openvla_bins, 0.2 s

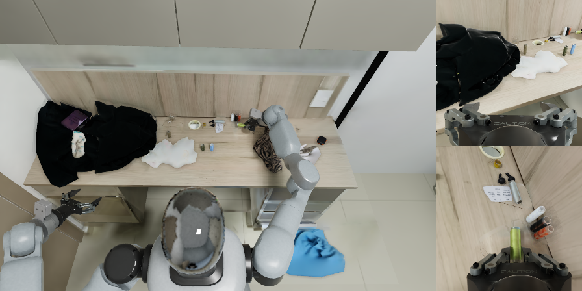R 150 -112 1460, -38 8 92, 30 -93 21, 19. L -524 197 1055, 26 -31 92, 94 30 -17, 101. Camera 1195, 2 -56 -83

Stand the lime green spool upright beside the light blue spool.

124 126 118 135 136 106 31 128 128 128 128 128 128 255
